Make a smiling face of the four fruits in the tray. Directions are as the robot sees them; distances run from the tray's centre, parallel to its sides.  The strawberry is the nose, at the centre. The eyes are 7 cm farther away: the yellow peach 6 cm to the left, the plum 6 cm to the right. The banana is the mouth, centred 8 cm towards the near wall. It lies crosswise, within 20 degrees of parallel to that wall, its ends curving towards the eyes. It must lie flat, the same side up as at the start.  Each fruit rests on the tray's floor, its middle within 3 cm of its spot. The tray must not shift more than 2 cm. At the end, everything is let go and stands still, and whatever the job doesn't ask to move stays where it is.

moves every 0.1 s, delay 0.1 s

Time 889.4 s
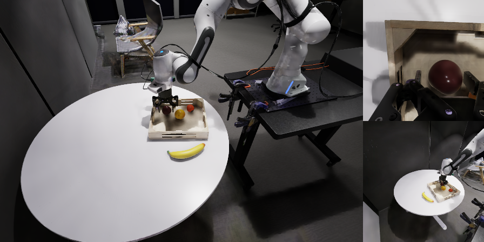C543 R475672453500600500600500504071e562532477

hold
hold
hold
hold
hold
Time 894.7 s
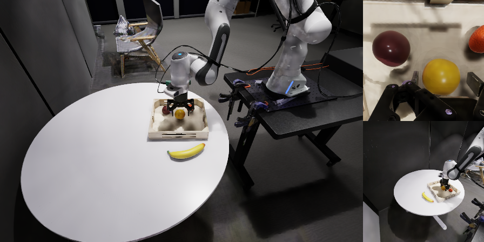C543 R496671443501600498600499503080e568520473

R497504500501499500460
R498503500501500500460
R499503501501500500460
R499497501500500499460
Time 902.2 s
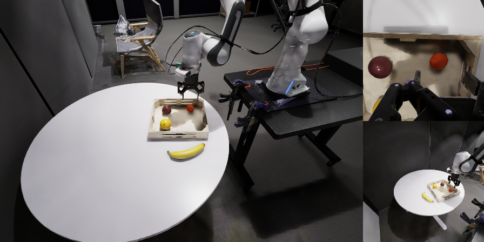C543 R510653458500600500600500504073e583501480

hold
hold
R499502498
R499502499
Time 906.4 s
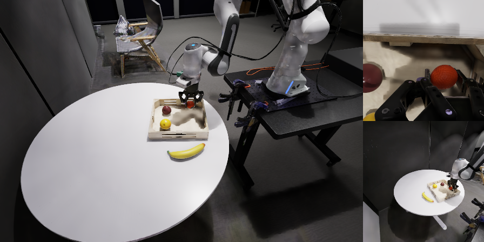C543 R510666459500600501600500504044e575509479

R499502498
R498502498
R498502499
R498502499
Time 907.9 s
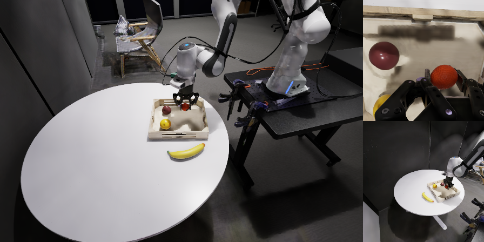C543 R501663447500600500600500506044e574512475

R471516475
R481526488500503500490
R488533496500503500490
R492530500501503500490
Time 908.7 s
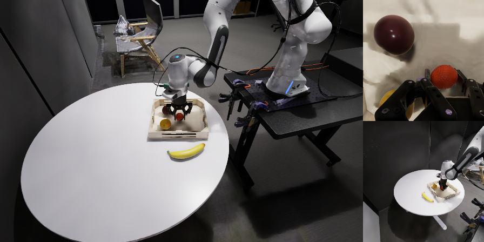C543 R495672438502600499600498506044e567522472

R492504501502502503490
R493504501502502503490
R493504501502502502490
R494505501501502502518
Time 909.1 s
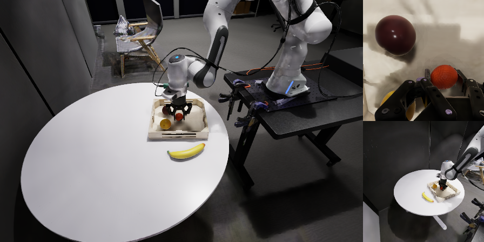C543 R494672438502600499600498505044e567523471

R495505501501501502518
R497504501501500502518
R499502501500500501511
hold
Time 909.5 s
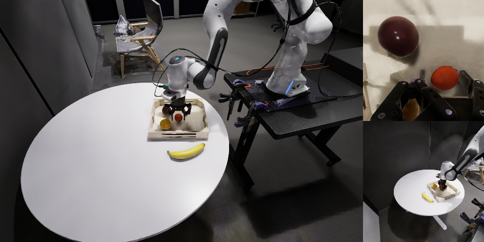C543 R493673438500600500600500504060e566524470

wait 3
R504489499500501500500
R508479497500503500500
R512458481500512499500
R517438465500521499500
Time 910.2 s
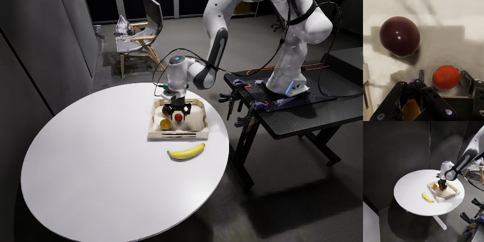C543 R492673438499600500600501503061e566524470

R523435442500533498500
R528439425500543497500
R532458415500549496500
R532476413501551496500
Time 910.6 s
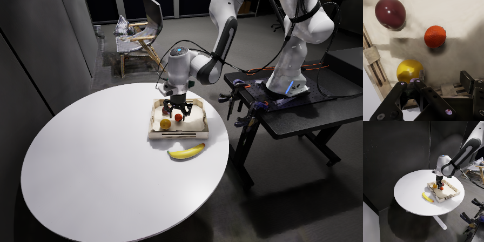C543 R493657419497600498595503468061e573515462

R530490418501552496500
R525497421501552496500
R519500432500547496500
R514502441500541496500
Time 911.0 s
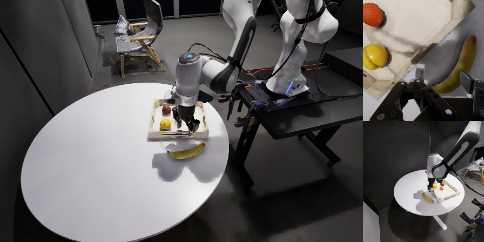C543 R502652392497600499566502425061e579513447

R509503460500530496500
R506504475500521496500
R503504489500513496500
R503503497501507496500
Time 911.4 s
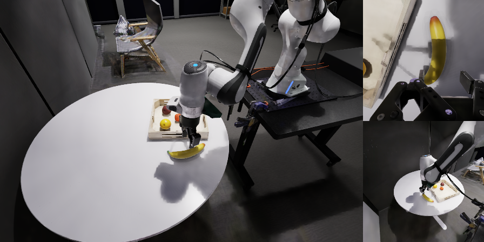C543 R504652378496600499542501409061e581516439

R504502501501504495500
R505501501501503495500
R506501499500502496500
R507501499500502496500
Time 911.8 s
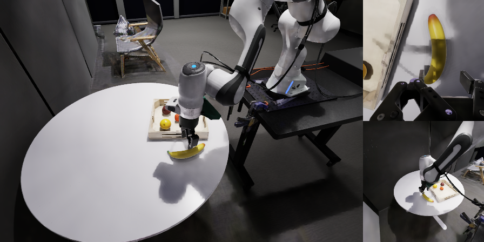C543 R503652378497600500538501408061e581517438

R506501499500501497500
R504500499
hold
hold
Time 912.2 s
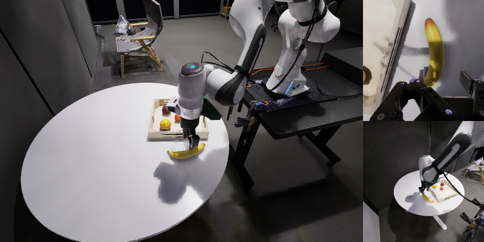C543 R505652378500600500536500407061e581518437

hold
hold
hold
hold
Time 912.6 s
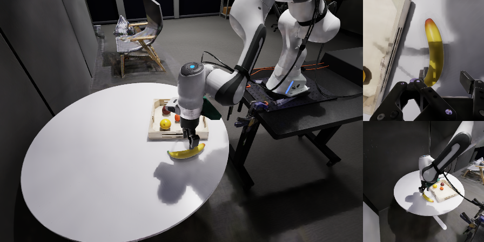C543 R505652378500600500536500407061e581518437

hold
hold
R498509500
R495518499
R495536499
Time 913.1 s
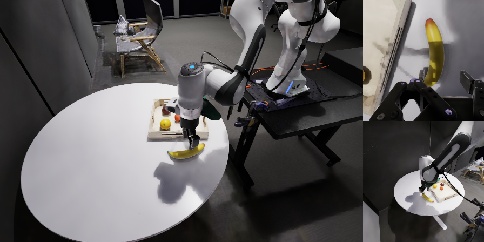C543 R505653378500600500537500407061e581519437

R494551498
R494554497
R493552496
R493538495
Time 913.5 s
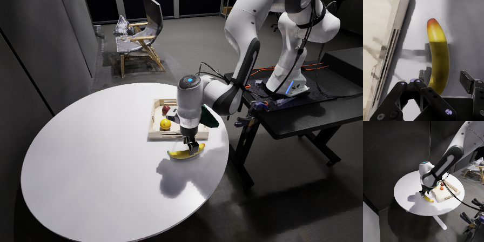C543 R506666379502600501537500407061e577526435

R492524495
R492510494
R493502495
R494499496
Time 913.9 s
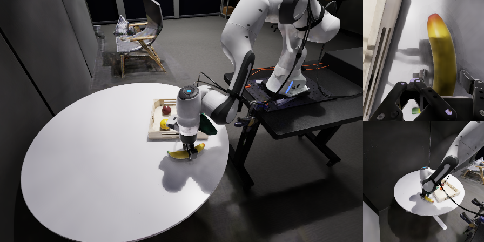C543 R505674379502600501537500407061e575532433

R495499497
R496500497499500502460
R497501498499500502460
R497502498499500502460
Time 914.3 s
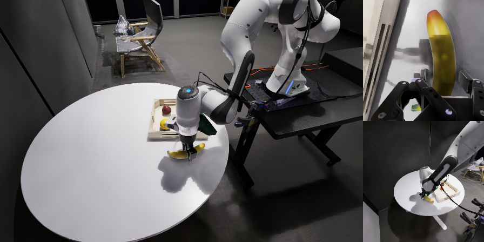C543 R504674378501600500537500407053e575533433

R498502499500500501460
R500502500500500501462
R500502501500500500466
R500496501500500500466
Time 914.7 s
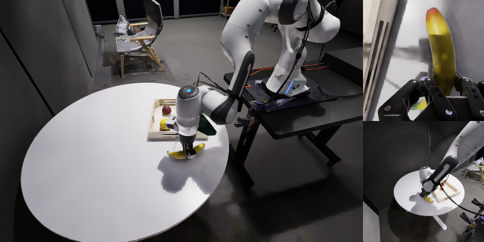C543 R504673377500600500537499407033e575533433

R501490501501500500467
R501482501
R501474501
R501475502
R502478503
R505484505
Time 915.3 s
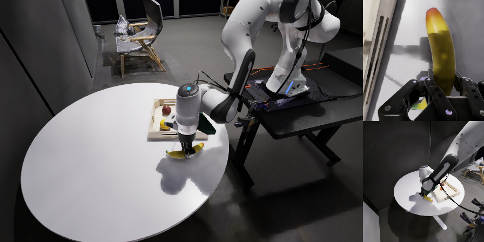C543 R502671376499600499537499407033e575531433

R508488507
R508489507
R508489507
R507489507
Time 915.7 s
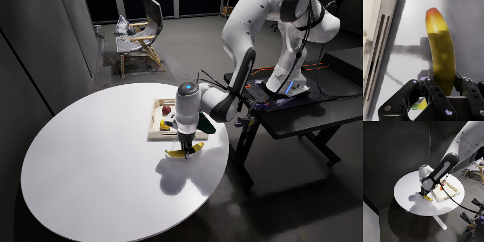C543 R502669376499600499537499407033e576530434

R506491505
R504494504
R502498502
hold
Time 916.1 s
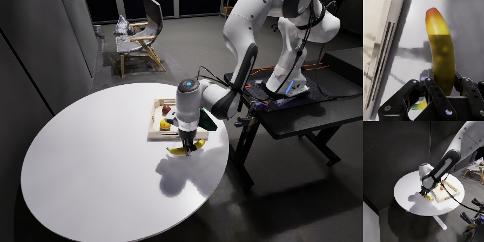C543 R504667377501600500537500407033e577528434

R499503500
R499503499
R498502499
R498502498
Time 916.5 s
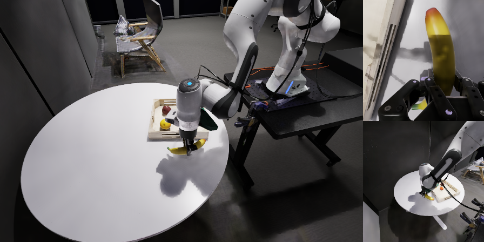C543 R504667378501600501537500407033e577527434

R498502498
R498502498
R498502498
R498502498
R498494499
R498486500
R501472513499492500490
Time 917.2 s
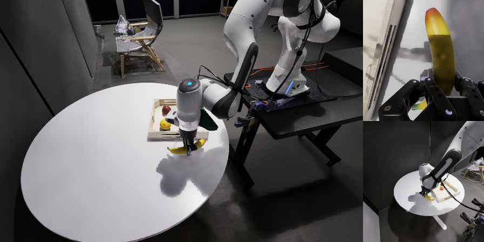C543 R504666378501600501537501407033e577527435

R504459526499484500490
R511461552499469500490
R519467573499458499490
R525478588499449499490
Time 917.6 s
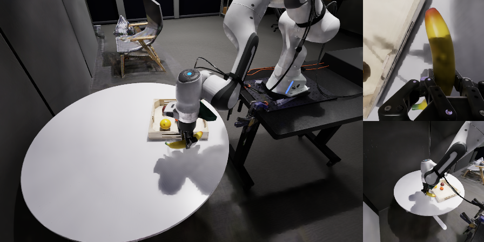C543 R503659385499600501552501415033e578521440

R528487593498445499490
R530491593498443499490
R530492589498442500490
R528491578497447500490
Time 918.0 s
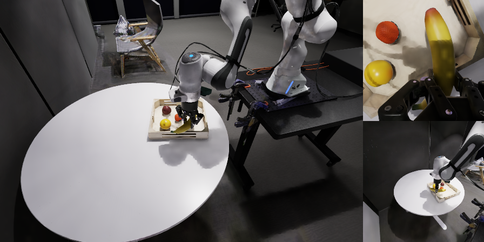C543 R507657413501600502588500453033e578510456

R525489567497452501490
R520492548497463501490
R515496532498472501490
R510513514498482502490
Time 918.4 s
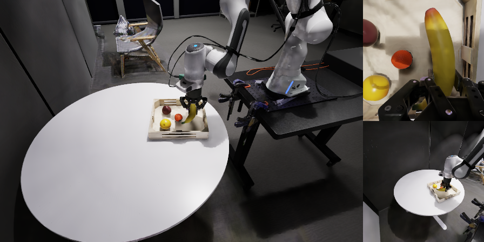C543 R513658435502600502600498495033e579505469

R505529502498489502490
R502538497497493502490
R499543496498496501490
R496536496498497501490
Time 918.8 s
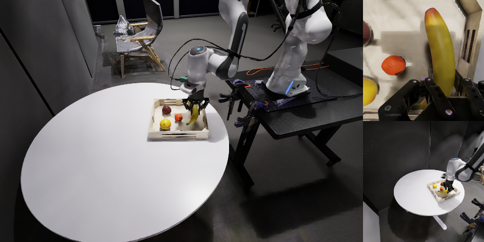C543 R516664438502600501600498505033e577508471

R491526496499498502490
R489515495499498503490
R489507496499499503490
R490503496499499503490
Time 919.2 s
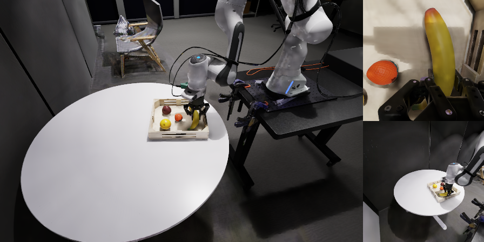C543 R517672438502600501600498507033e573513470

R491501497
R491501497
R492501497
R493502497499499502514
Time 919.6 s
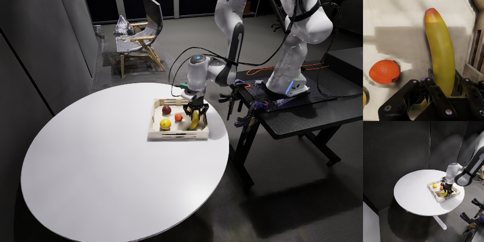C543 R516672438502600500600498507033e572513470

R496503498500499501514
R498503499500499500514
R499502500500500500508
hold
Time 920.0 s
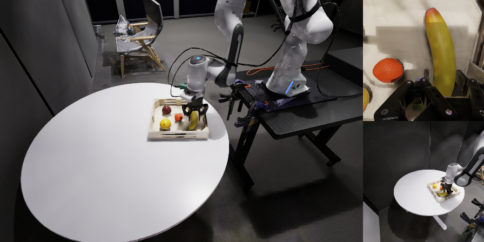C543 R515673437500600500600500507046e572514469

hold
R504490501
R507480502
R507455502
R509432502
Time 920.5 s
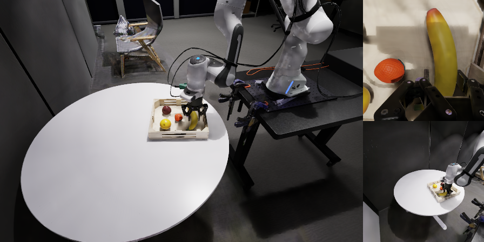C543 R514672437499600500600501507047e573513469

R509412504
R511401507
R513405508501499497500
R516415508501499497500
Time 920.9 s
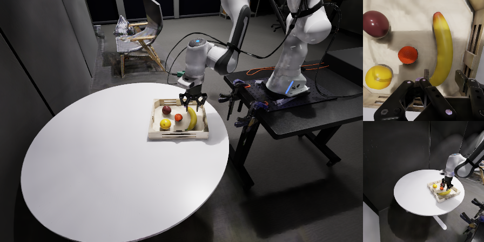C543 R510651435497600499600503507047e582502472

R519439508501499496537
R520459507501499496537
R520479507500500496534
R519490506500500496524
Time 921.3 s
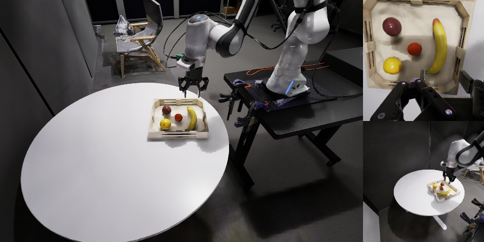C543 R510632436497600500600503507064e594492473

R518495505499500496515
R516496504499500496506
R514495504499500496500
R514494503499500497500
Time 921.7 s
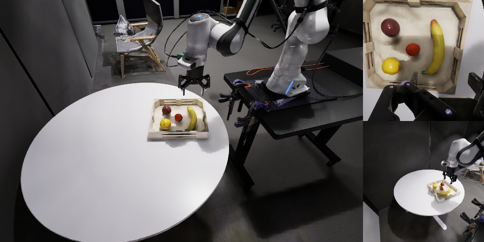C543 R512632437498600500600502507083e596491473

R511494503
R508494503
R505496502
R503498501
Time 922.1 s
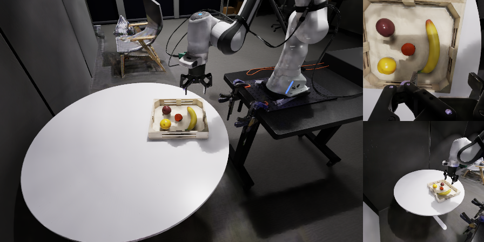C543 R514631437500600499600500507083e597491474

hold
hold
R498501499
R498501499
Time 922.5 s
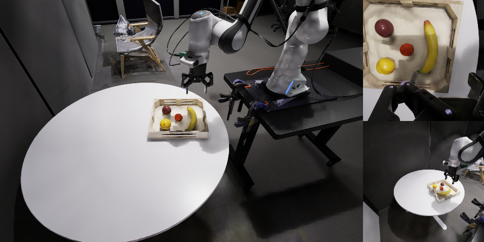C543 R515630438500600500600500507083e599490474

R498501499
R498501499
R498501499
R498501499
R498501499
R498501499
R498501499
R498501499
R498501499
R498501499
R498501499
R498501499
R498502499
R499502500
hold
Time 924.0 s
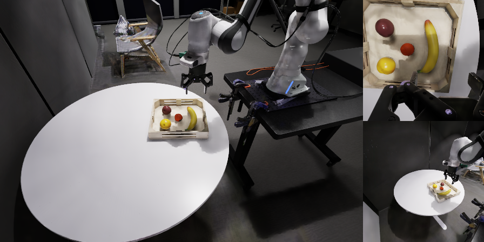C543 R515630437500600499600500507083e598490474

done
